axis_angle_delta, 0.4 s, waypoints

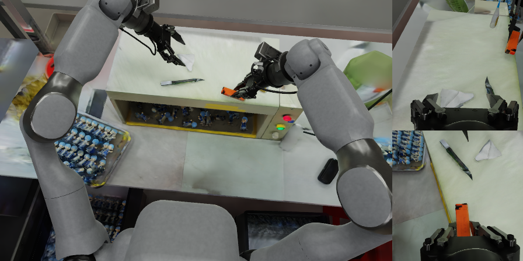R 535 -137 314, 15 48 -86, 95 -30 0, 23. L 654 38 338, 7 -61 -79, -99 -11 0, 87. Camera 51 -46 1124, 39 2 -92, 9 -100 1

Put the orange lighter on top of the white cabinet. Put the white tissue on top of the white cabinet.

right position: 1.6 0.7 -0.3; rotation: -0.34 -0.02 0.94 0.5; gripper: 0.0
left position: -0.3 0.2 1.5; rotation: -0.66 0.25 -0.71 0.2; gripper: 8.8
